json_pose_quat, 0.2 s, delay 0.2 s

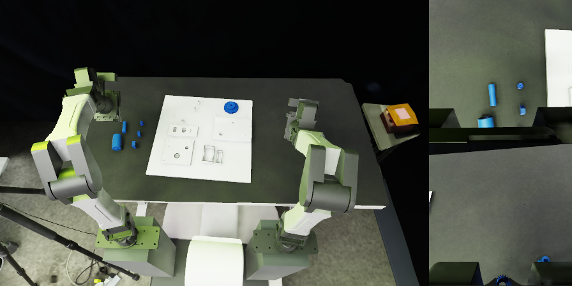R 380 -307 52, 72 -10 -69, -13 -99 1, 13. L 373 337 129, 56 1 -83, 1 -100 0, 29. Camera -172 -42 878, 52 3 -85, 3 -100 -1
{"right": {"position": [0.380, -0.307, 0.052], "rotation": [0.032, 0.916, -0.057, 0.395], "gripper": 0.013}, "left": {"position": [0.373, 0.337, 0.129], "rotation": [0.003, -0.957, -0.004, -0.290], "gripper": 0.029}}

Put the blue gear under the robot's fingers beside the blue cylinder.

{"right": {"position": [0.376, -0.303, 0.033], "rotation": [0.030, 0.918, -0.067, 0.390], "gripper": 0.000}, "left": {"position": [0.372, 0.336, 0.128], "rotation": [0.002, -0.958, -0.004, -0.287], "gripper": 0.028}}
